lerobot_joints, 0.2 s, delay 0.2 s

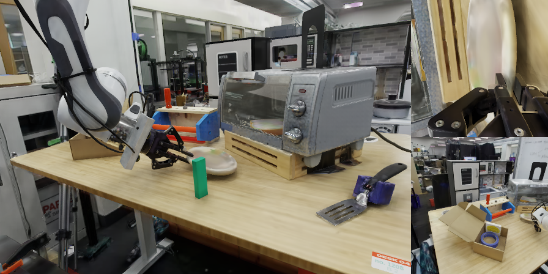R joints 8 19 3 -141 -114 131 68, 539 -27 31, 62 -58 -53, -39 37 -85, 13. Camera -25 -445 296, 81 51 -29, 51 -86 -7
{"j1.pos": 8.1, "j2.pos": 18.7, "j3.pos": 3.1, "j4.pos": -141.1, "j5.pos": -113.7, "j6.pos": 130.8, "j7.pos": 67.8, "grip.pos": 16}

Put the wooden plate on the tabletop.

{"j1.pos": 7.8, "j2.pos": 18.3, "j3.pos": 3.3, "j4.pos": -141.4, "j5.pos": -113.7, "j6.pos": 130.8, "j7.pos": 67.7, "grip.pos": 4}
